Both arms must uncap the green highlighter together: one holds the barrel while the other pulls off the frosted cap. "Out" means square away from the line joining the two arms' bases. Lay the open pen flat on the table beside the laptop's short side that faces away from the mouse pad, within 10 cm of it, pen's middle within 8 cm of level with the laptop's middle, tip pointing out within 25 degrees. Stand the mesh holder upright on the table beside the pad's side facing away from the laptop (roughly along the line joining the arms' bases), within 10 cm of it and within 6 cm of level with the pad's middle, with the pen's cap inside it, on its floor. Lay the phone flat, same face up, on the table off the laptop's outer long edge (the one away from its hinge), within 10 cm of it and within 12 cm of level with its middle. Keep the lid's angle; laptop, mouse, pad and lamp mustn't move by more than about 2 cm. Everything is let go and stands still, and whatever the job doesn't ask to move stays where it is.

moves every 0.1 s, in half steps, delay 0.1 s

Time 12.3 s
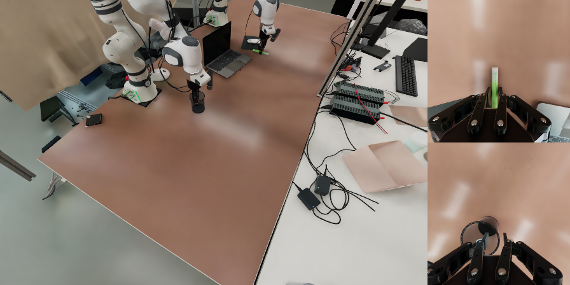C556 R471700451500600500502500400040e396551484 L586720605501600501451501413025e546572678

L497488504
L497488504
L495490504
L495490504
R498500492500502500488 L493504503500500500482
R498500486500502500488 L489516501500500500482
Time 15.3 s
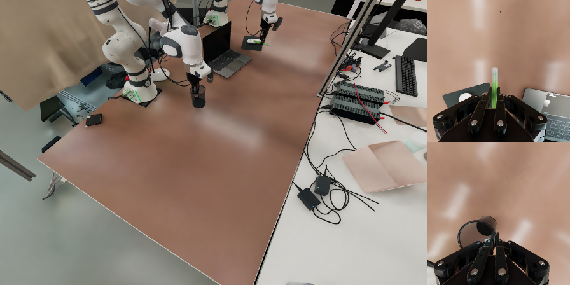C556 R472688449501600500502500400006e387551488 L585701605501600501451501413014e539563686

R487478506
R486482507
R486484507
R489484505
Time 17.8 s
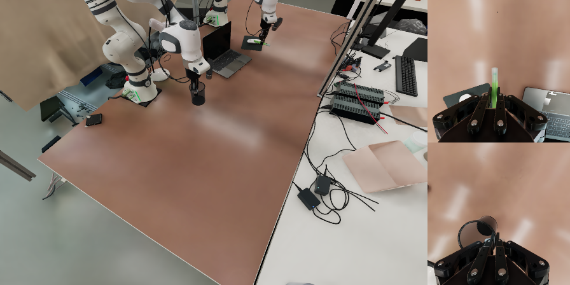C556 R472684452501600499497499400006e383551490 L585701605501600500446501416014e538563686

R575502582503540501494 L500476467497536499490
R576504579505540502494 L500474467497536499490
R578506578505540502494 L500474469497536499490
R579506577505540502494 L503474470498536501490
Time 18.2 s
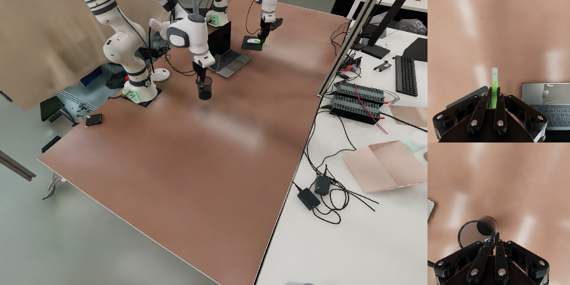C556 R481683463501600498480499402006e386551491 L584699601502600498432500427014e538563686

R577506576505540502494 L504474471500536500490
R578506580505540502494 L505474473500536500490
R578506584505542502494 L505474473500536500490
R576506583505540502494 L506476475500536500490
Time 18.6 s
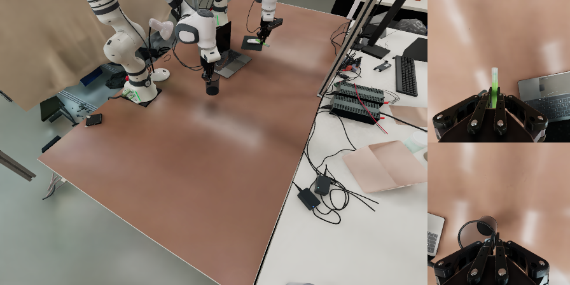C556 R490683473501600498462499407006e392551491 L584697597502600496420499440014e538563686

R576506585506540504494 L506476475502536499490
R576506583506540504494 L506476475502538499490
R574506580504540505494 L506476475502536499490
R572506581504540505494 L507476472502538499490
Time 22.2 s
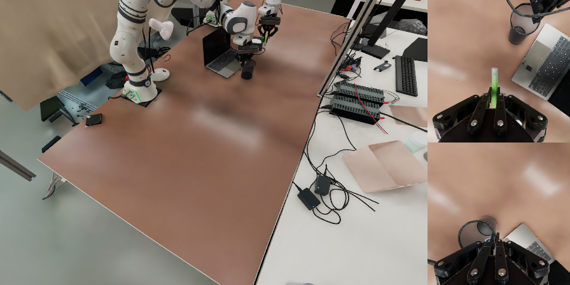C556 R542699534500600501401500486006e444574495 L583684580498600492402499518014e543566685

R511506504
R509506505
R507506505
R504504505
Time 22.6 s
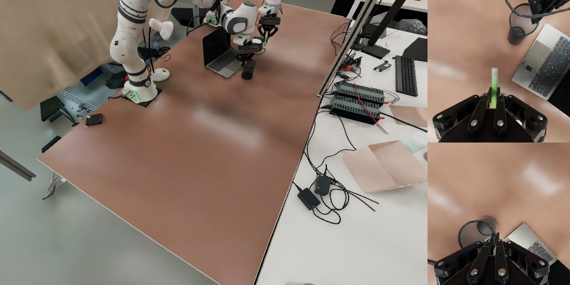C556 R543699534500600500401500487006e444575495 L583684581498600492402499518014e543566685

hold
hold
R498498496
R496498497
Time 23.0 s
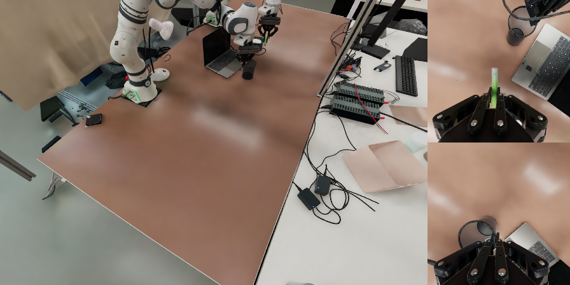C556 R543700535500600500401500488006e445576496 L583684581498600492402499518014e543566685

R496498497
R496498497
R496498497
R496498497
R496498497
R496498497
R496498497
R496498497
R496498497
R496498497
R496498497
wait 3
R497498499500500500514
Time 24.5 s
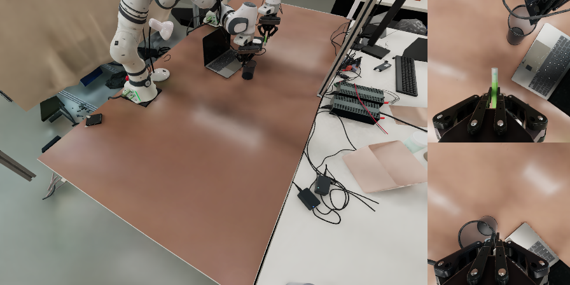C556 R543700535500600500401500488006e445576496 L583684581498600492402500518014e542566685

hold
R497498499500500500530
R499498498500500500518
R499468498500500500521
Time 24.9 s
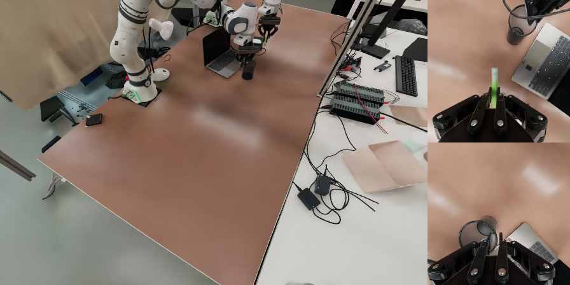C556 R543700534500600500401500488027e445575496 L583684581498600492402500518014e542566685

R497438499502500499508
R497416499504500500506
R491410495513504500500 L477494480492500502490
R484416494525508501500 L454488460484500503490
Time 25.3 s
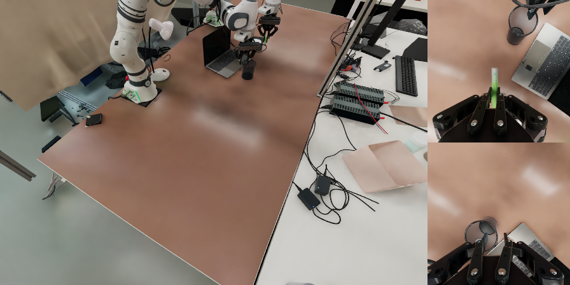C556 R543693533501600499401500488042e442573495 L583684581498600492402500518014e542566685

R480436494529508501500 L443484454482500504490
R472450489536510501500 L424480448479500508490
R465456488539510499500 L417478447478500509490
R469460491539510497500 L426478451478500510490
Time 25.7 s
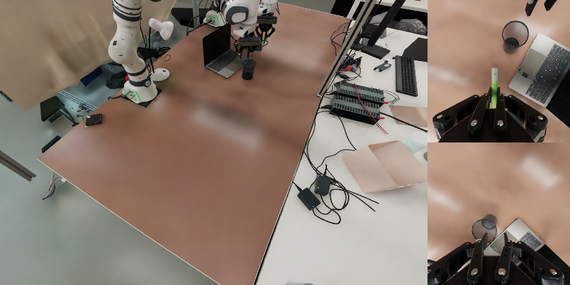C556 R542682531500599511400501493042e435567491 L577682574499599484402502520014e541565685

R472456487539512494500 L424478452478500510490
R472452487541514493500 L425476450477500511490
R477456489537514493500 L431478453478500510490
R478452486536514492500 L427478451478500510490
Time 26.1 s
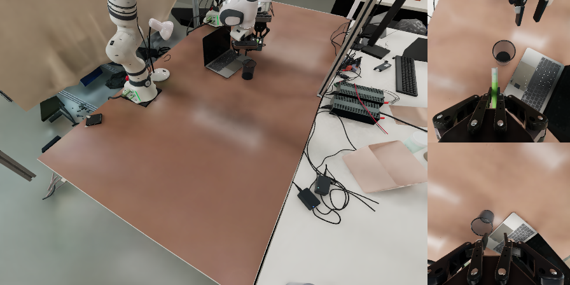C556 R537675527501595530400501500042e429563487 L566680566496596473402501521014e539564685

R478450486539514493500 L426476447478502509490
R479454488536514492500 L432478451479500508490
R476450483537514493500 L428478448478502510490
R473446482538514495500 L427476444477500511490
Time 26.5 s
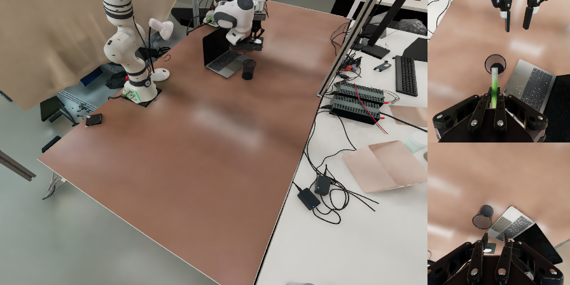C556 R534669524505588546400503507042e422559485 L556677558493593463402502522014e537564684

R477448484536514496500 L433478448478500510490
R478446482537514493500 L431480444478502510490
R478444482539516494500 L428482439477502511490
R480450485535514494500 L434486441479500512490
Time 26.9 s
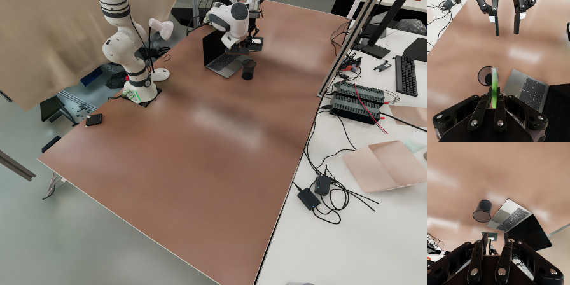C556 R531662521509579561401501514042e416556484 L546673551491588454403503523014e536564683

R483458488532514493500 L431488435477500513490
R488464494531514494500 L430490432477500513490
R491472500526512494500 L435490434477500513490
R500492518520510495500 L455496448485498514490
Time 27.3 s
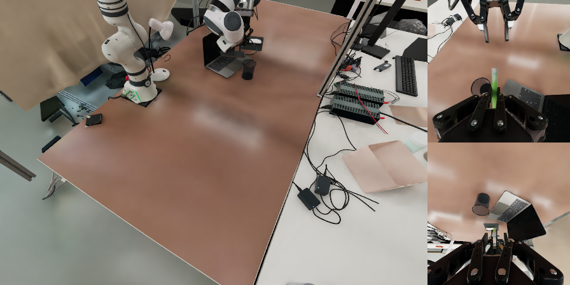C556 R528656520514568572402500519042e412555484 L536670544489583445403504525014e535565681

R507508532515508495500 L476500465491498513490
R510510531511506495500 L494502474494496512490
R515516535507506497500 L502500477496496511490
R523520533505506496500 L502498477496496511490
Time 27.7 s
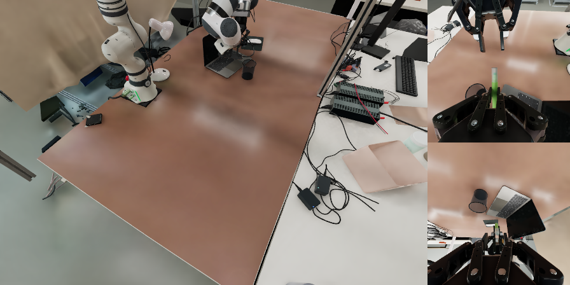C556 R526657522515563576402498521042e412555484 L532670542487580442404504526014e535566679

R527522534504506494500 L501500479496496511490
R529524533504506494500 L501500479497498508490
R531526527505506496500 L500500482498500505490
R530522521505506496500 L501500488
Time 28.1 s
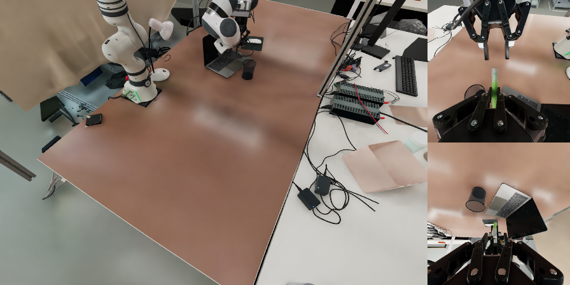C556 R526658527515563576402498521042e412555484 L532670540486580441403501524014e536567679

R531522518505506496500 L499500494
R531520518505506496500
R532520520504506494500
R532518520504506494500 L500498504
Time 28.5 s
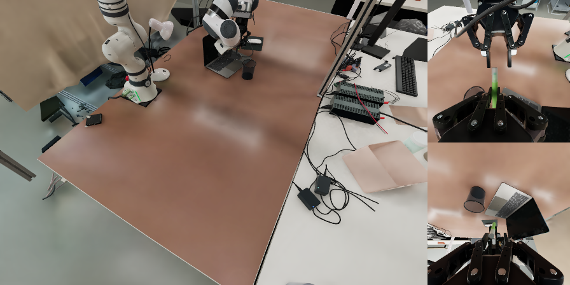C556 R526660528515563576402498521042e414555484 L532670538485579440403499524014e537568677

R530514517504506494500 L500498504
R528510513505506496500 L500498504
R528508508505506496500 L500498504
R528508507505506496500 L500498504
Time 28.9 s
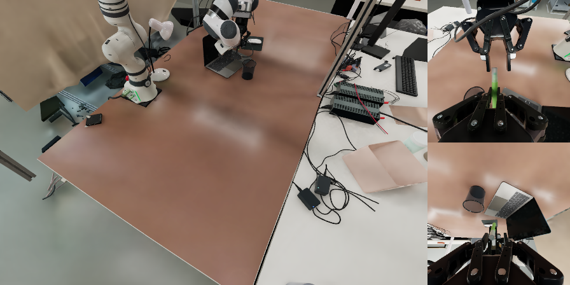C556 R526661530515563576402498521042e415556484 L532670538485579440403500525014e537568677

R528508507505506496500 L500498504
R525508506503504496500 L500498504
R520506506 L500498504
R515500504 L502498504
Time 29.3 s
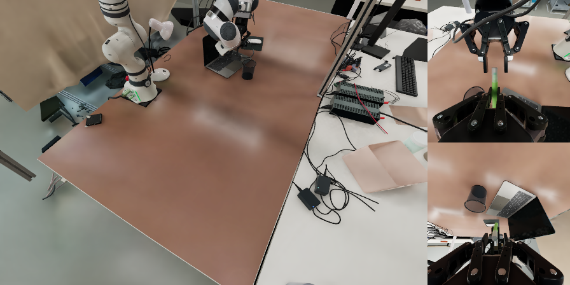C556 R528662530518562577403499523042e416556484 L532670538485579441403500525014e537568677

R510498502 L502498504
R503496501 L502498504
L502496504
R497498499 L502498504
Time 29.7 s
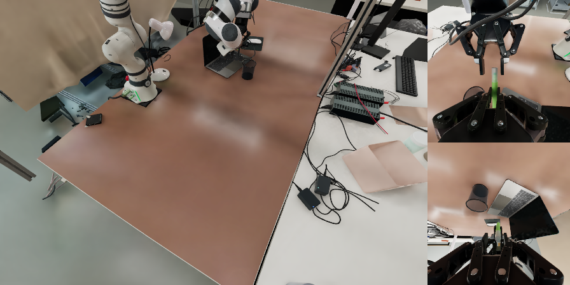C556 R530663531518561577403500523042e418557483 L532670538485579441403500525014e537568677

R496498500 L502498504
R496498500
R496498500
R496498500 L502502504
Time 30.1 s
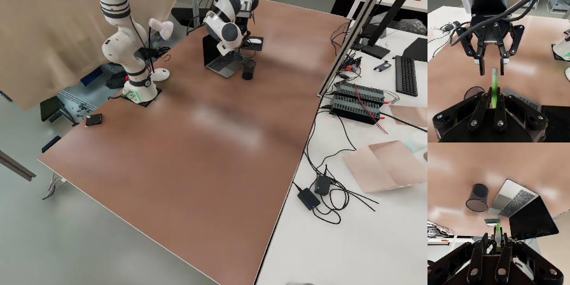C556 R530663531518561577403500523042e418557483 L532670539485579441403500525014e537568678

R496498497 L502502504
R496498497 L502502504
R496498497 L502502504
R496498497 L501502502
R496498497
R496498497
R496498497
R496498497
R496498497
R495500498
R495500498
R495502498
R497502499
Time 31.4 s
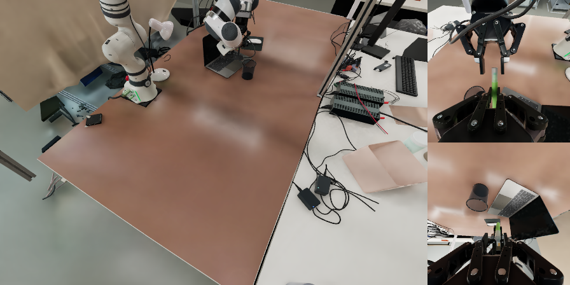C556 R530662531518561577403500523042e417557483 L532670539485579441403500525014e537568678

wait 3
R495498498
R488494499
R488494499
R491494500
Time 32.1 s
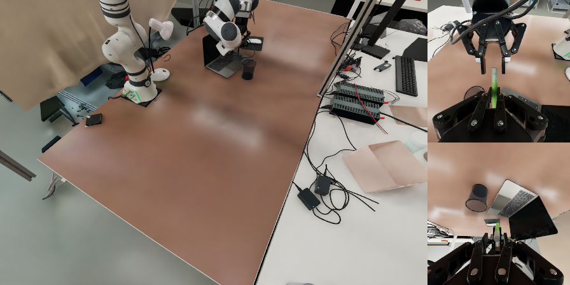C556 R529662531518562577403500523042e417557483 L532670539485579441403500525014e537568678

R495494498
R497496499
hold
hold
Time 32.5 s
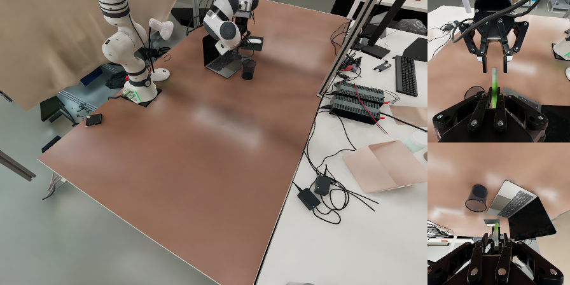C556 R529662530518562576403500523042e415556484 L532670539485579441403500525014e537568678

hold
hold
R501498502502500499460
R501498502500500500460
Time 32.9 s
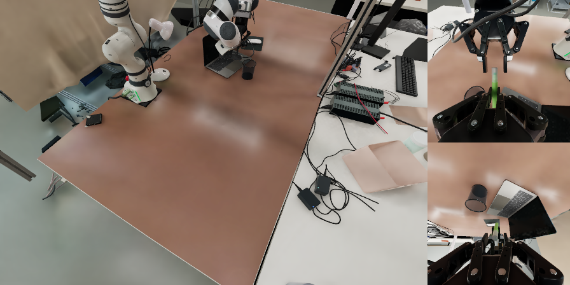C556 R529662530518562576403500523041e415556484 L532670539485579441403500525014e537568678

R500500500500500500460
R500500500500500500477
R498500501500498500484
R498500501500498500484
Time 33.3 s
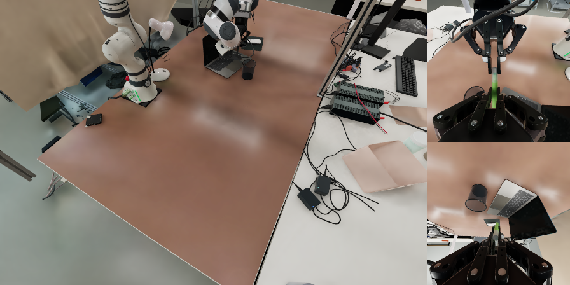C556 R529662530519561577403500524016e415556484 L531670539485579441403500525014e537568678

R498500501500498500484
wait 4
R497492490 L503506507
R495484480 L505512515
R492472470 L508524525
R491464462 L508534531504498500490
R491460458 L512544539507500501490
R492464466 L513540536507500501490
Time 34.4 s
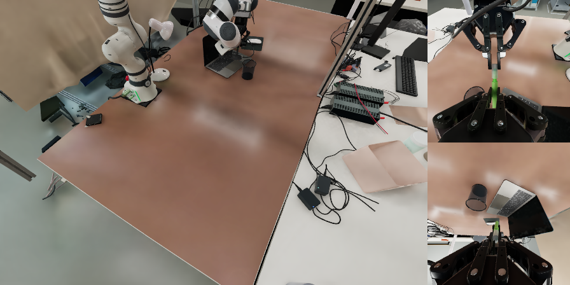C556 R528659528518561577403500523016e414556484 L532671540486579440403500524014e537568678

R494468478 L506530526506502499490
R497480484 L500520518
R496488482495502503490 L495516513
R497490479495502504490 L494516514
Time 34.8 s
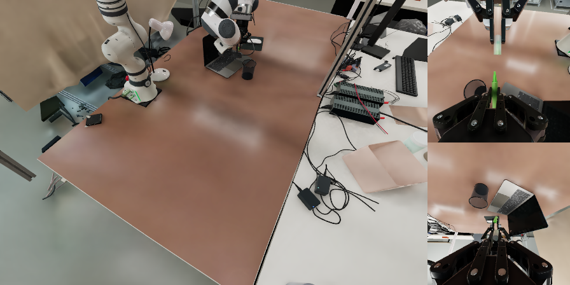C556 R527654525518560578402501522016e411554484 L534675543486580442403499523014e538568678

R496492478495504504490 L495516513504504498490
R498490477495504504490 L496516515
R498492477495504504490 L497516512
R498496481495502504490 L495512509
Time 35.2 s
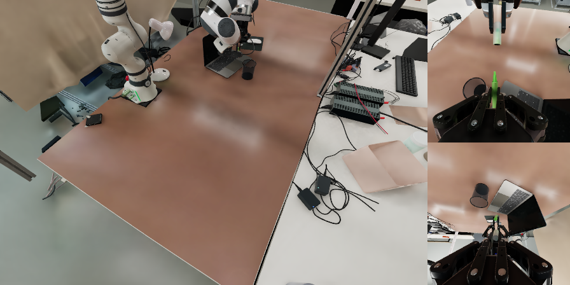C556 R527652523518559578402501522016e410554485 L534677545486581443403499523014e538568678

R499500485495502504490 L493508508
R499502489495502504490 L494506505
R502504490495504504490 L493504503
R502504490495504504490 L493504503
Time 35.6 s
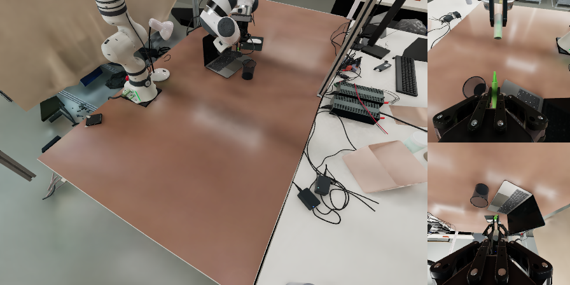C556 R526651522518559578402501522016e409554485 L534677545486581444403499522014e538568678

R502502490495502503490 L493504503
R504502494 L493502503
R505500496 L494502501
R506500499 L496500500
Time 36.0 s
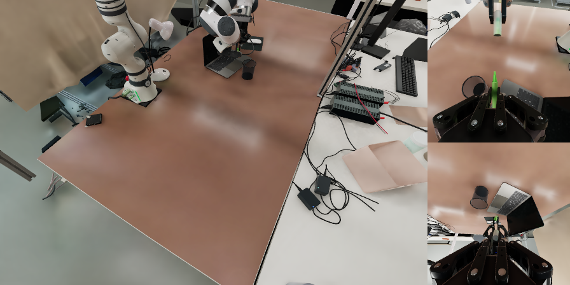C556 R526651521518561577403500522016e409554485 L534678546486582444403499523014e538568678

R506502499
R506502499
R505502502
R504502503
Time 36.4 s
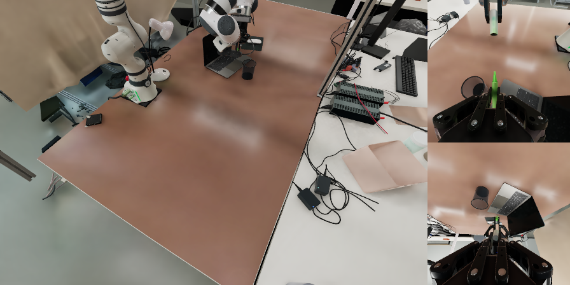C556 R526651521518561577403500523016e409554485 L533678546486582444403500524014e538568678

R502502504
R502502504
R502502504
R502502504
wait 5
R514518506487492500490 L514504524509488500490
R527534516475484499490 L530508548519476502490
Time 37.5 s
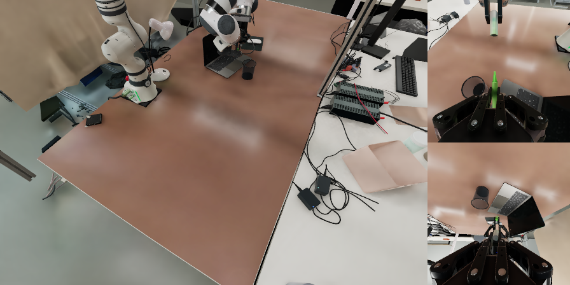C556 R526652521518562576403501522016e409554485 L533678546486582444403500524014e538567679

R542544527466478499490 L544510572527464505490
R552550535463474498490 L548504586531458505490
R558554537463472498490 L548496590533456504490
R559556534463472498490 L544494592533456504490
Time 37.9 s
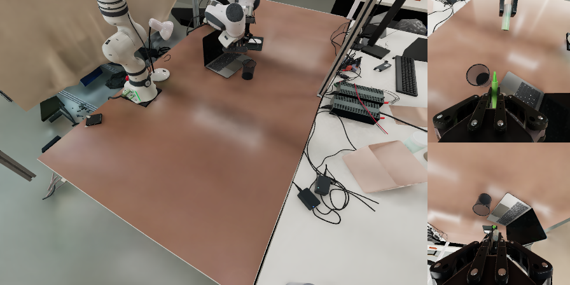C556 R530657523511576564401505511016e414555485 L540681554491587452401495511014e534565681

R558556532463472498490 L544494592533454504490
R558556532463472498490 L543498590531454505490
R558556532463472498490 L545500589531454505490
R557554530463474498490 L544502587530456503490
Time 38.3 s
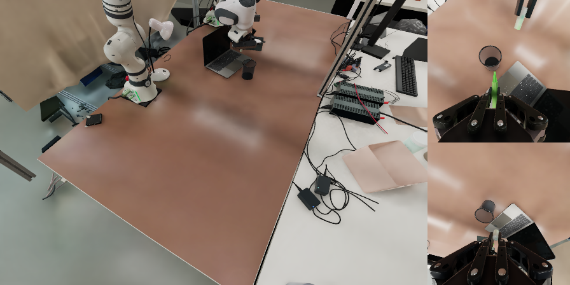C556 R537665527504589546400507495016e423560485 L547682567497594466401493489014e529560686

R556556529463474498490 L544502587532456502490
R554556525463474498490 L542500587530456503490
R552554524464474499490 L538498579529458504490
R545550520469476500490 L533496568526462503490
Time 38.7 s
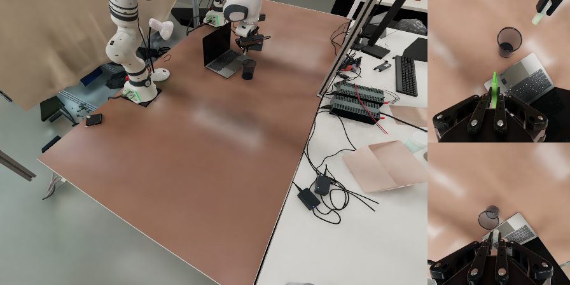C556 R544672531502597526402507480016e433565488 L555684580500598481405494468014e527558689

R536542514474480501490 L526496559523468502490
R522528505482488504490 L515494535516476501490
R517522498485490505490 L510492526512480501490
R513518494486492507490 L510492520511482499490
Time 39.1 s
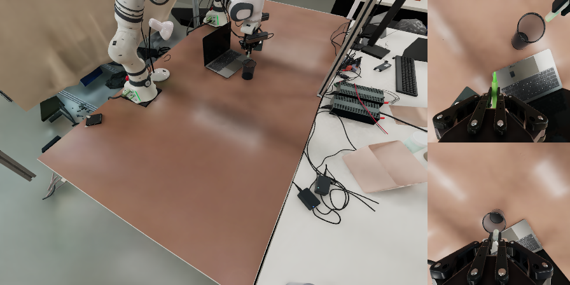C556 R550678535502599513405506470016e440571492 L559685589500600491411496455014e527558691

R511518495487492506490 L511490519511482499490
R508518498487492506490 L512490516511484499490
R507520501489492505490 L511488514509486500490
R506518499489492505490 L510488511509486500490
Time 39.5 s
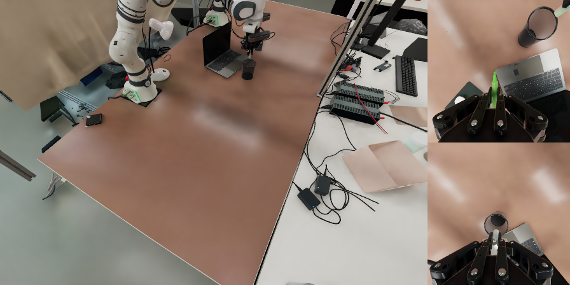C556 R552680536502600506406504466016e442573494 L561685593500600495414497450014e527557691

R506518499489494505490 L510488511509486500490
R505516496490494507490 L509488509508488498490
R502514495492496506490 L508488503506490499490
R499512494495498507490 L504488500504492498490
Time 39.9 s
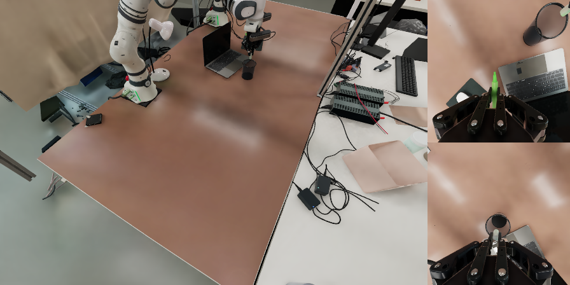C556 R553681537503600502407503463016e444575495 L562686595499600499416498446014e527557691

R497508493496500506490 L503486496504494498490
R494508492498500505490 L502486495504494498490
R493506490498500505490 L502486495504494498490
R493506490498500505490 L501486493504494498490
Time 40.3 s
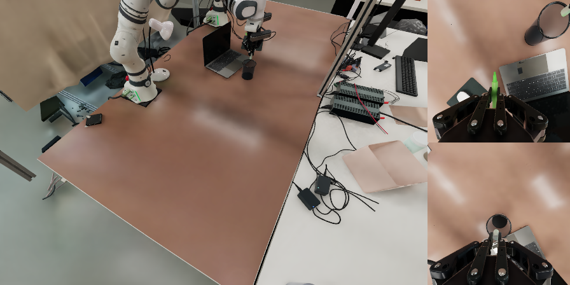C556 R554682537502600501407502463016e445576496 L562686596499600499416499445014e527557691

R494506492 L501488493
R497504495 L497492495
L498498496
hold
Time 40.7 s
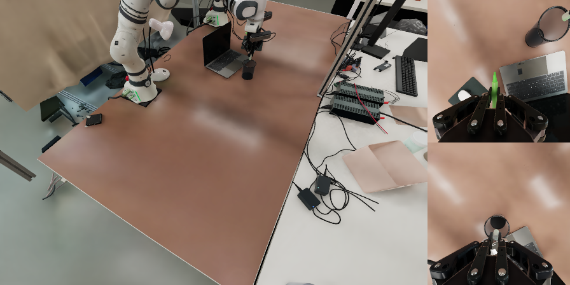C556 R553682536500600500407500463016e445576496 L562684595500600501418500443014e527558691

hold
hold
hold
hold
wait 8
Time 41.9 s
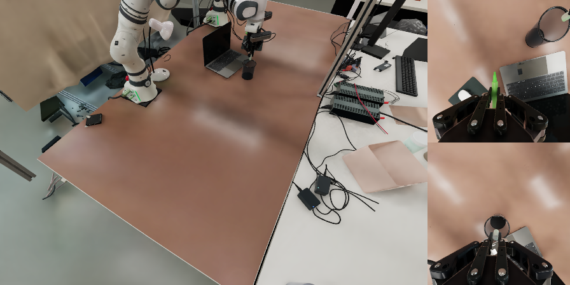C556 R553683536500600500407500463016e446577496 L563684595500600501418500443014e527558691

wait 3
R497528499
R499556498
R499578498
R502588499
R504580500
R504566500
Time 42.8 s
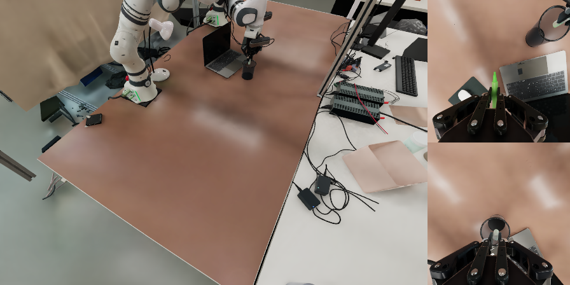C556 R552692535498600500407498462016e448579496 L562684595500600501418500443014e527558691

R504550503
R504538503
R504530503
R504526503
